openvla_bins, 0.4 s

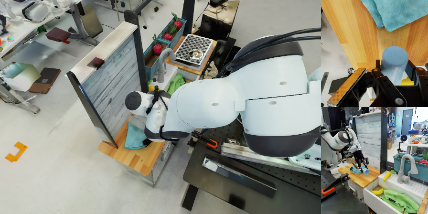R -12 27 950, 25 15 96, -85 -44 29, 44. Camera 854, 0 -56 -83

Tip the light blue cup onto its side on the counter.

130 127 132 132 131 126 11
